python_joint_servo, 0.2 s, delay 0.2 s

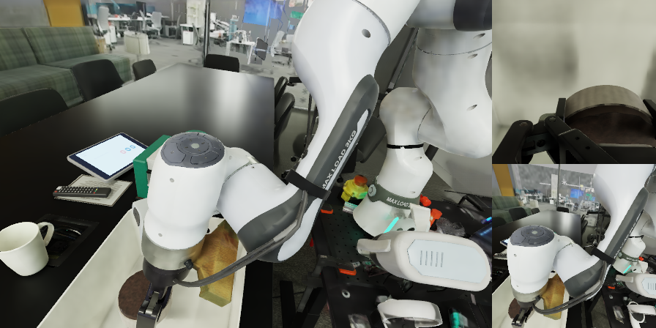R joints 34 33 -3 -116 -11 158 43, 547 320 114, 17 0 -99, 4 100 0, 77. Camera 429 561 583, -1 -86 -52, -99 -6 13
arm.servo_j([0.590, 0.576, -0.052, -2.031, -0.195, 2.764, 0.750])
arm.gripper.move(0.077)

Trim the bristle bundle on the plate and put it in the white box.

arm.servo_j([0.683, 0.880, -0.069, -1.721, -0.194, 2.746, 0.852])
arm.gripper.move(0.039)
